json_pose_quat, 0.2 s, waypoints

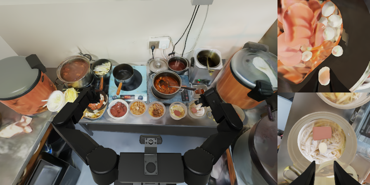R 497 -419 140, 0 17 -98, 92 38 6, 28. L 509 384 140, 3 -19 -98, 20 -96 20, 15. Camera -86 38 1331, 50 2 -87, 2 -100 -1
{"right": {"position": [0.497, -0.419, 0.140], "rotation": [0.051, -0.554, -0.828, -0.071], "gripper": 0.028}, "left": {"position": [0.509, 0.384, 0.140], "rotation": [0.098, 0.990, 0.104, 0.007], "gripper": 0.015}}

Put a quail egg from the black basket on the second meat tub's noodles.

{"right": {"position": [0.497, -0.419, 0.139], "rotation": [0.056, -0.554, -0.828, -0.072]}, "left": {"position": [0.509, 0.383, 0.142], "rotation": [0.092, 0.990, 0.103, 0.006], "gripper": 0.013}}
